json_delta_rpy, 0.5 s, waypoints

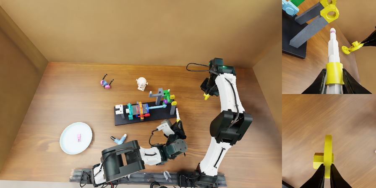R 443 -348 154, 11 -23 -97, -65 -75 11, 9. L 266 -158 121, 90 -37 -24, 0 -54 84, 21. Camera 12 40 895, 49 1 -87, 3 -100 0

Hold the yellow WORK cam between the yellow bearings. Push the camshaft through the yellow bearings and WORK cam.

{"right": {"position": {"x": -3.2, "y": 54.5, "z": -2.5}, "rotation": {"roll": 16.2, "pitch": 4.6, "yaw": -17.7}, "grip": 0.00}, "left": {"position": {"x": 14.9, "y": 1.7, "z": 7.4}, "rotation": {"roll": -7.8, "pitch": 0.7, "yaw": 5.9}, "grip": 0.09}}
